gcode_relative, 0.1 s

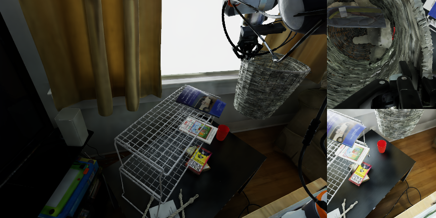R 580 -182 584, -12 -15 -98, 41 89 -18, 9. Camera 24 455 868, 73 -31 -61, -35 -94 5

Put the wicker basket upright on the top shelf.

G91 G1 X3.5 Y10.2 Z16.4 A0.1 B0.0 C0.9 S0.0
